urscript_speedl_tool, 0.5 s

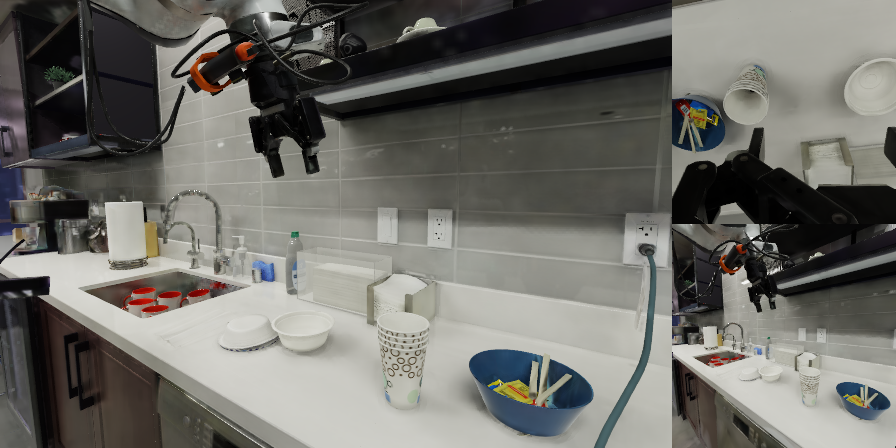R -64 -24 526, 21 96 16, -69 3 72, 88. Camera 372, 0 10 99, 100 1 0

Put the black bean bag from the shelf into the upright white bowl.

speedl(in_tool([-0.157, 0.045, -0.176, -0.11, -0.85, -0.09]), a=5)
rq_move(0)
